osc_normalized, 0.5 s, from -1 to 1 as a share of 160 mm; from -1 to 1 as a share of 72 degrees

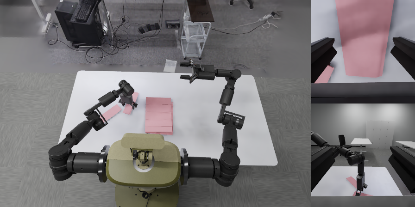R 541 -178 506, 0 100 4, 100 0 4, 76. L 529 177 13, -1 -1 -100, -27 -96 1, 75. Camera -142 -41 1379, 46 0 -89, 4 -100 2

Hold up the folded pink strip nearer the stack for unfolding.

[0.000, 0.000, 0.000, 0.000, 0.000, 0.000, -0.99, 0.003, -0.002, -0.025, 0.000, 0.000, 0.000, -0.99]
